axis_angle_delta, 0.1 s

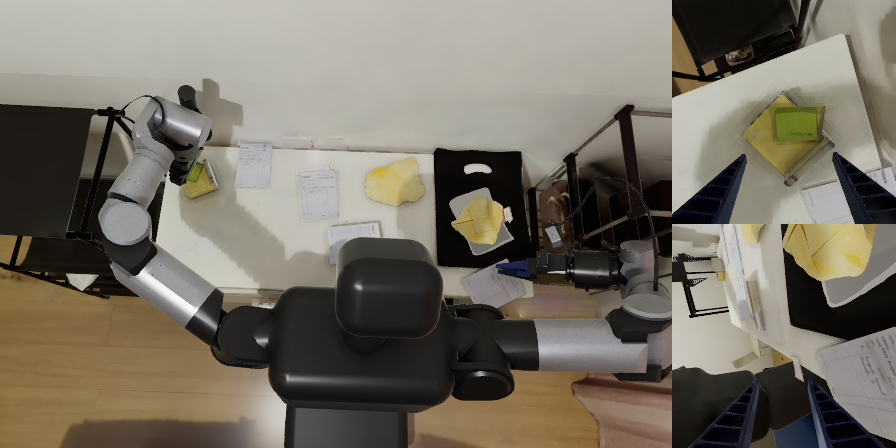R 197 -365 95, 16 87 -46, -9 -45 -89, 44. L 442 442 97, 8 24 -97, 95 -32 0, 79. Camera -40 56 1189, 30 0 -96, 3 -100 1

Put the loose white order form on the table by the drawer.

right position: -3.8 -0.7 -0.8; rotation: -0.14 -0.08 -0.99 4.8
left position: 0.0 0.0 0.0; rotation: -0.51 0.32 -0.79 0.1; gripper: 8.0
